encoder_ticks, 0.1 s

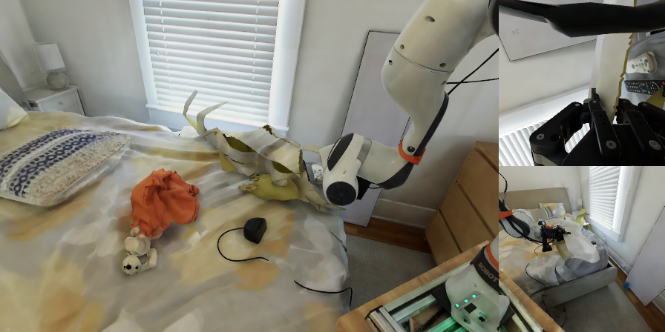R joints 44 23 -18 -144 -106 116 91, 526 17 224, 72 -64 -26, -2 36 -93, 20. Camera -68 646 712, 75 -35 -56, -40 -91 4
2550,2304,1840,411,842,3366,3080,20

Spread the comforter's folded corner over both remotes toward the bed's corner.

2513,2297,1801,405,769,3403,3093,0
